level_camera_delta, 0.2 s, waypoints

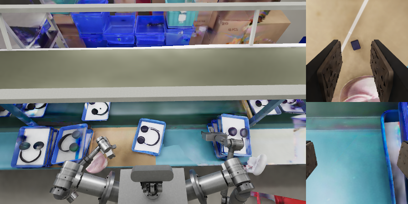R 425 1195 481, -5 83 55, 100 4 2, 78. L -328 1311 366, 5 100 2, 49 -1 -87, 26. Camera 1375, 0 84 54, 100 0 0

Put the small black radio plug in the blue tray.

R500500500 L495518502497481506501
